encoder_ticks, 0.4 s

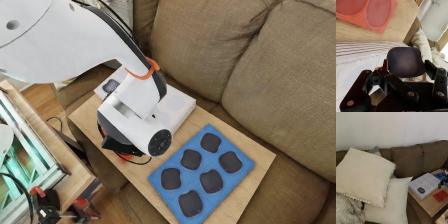R joints -49 53 8 -121 41 123 -108, 339 -97 328, 1 84 -54, -45 49 75, 74. Camera 278 -518 880, 30 42 -86, 70 -71 -11
1486,2650,2143,668,2511,3448,822,74

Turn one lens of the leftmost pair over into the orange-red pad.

1406,2642,2144,656,2433,3426,562,34
